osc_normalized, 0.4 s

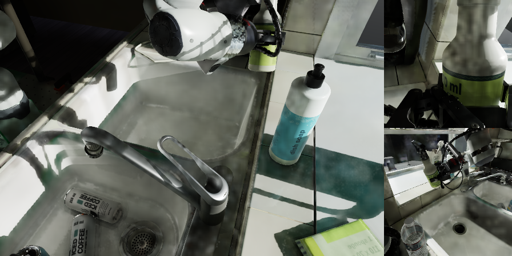R 734 238 207, 45 83 -33, 89 -37 27, 67. Camera 744 -413 515, -21 67 -71, 95 31 1

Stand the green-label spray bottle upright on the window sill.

[0.208, 0.087, -0.021, 0.230, 0.022, -0.143, 0.39]
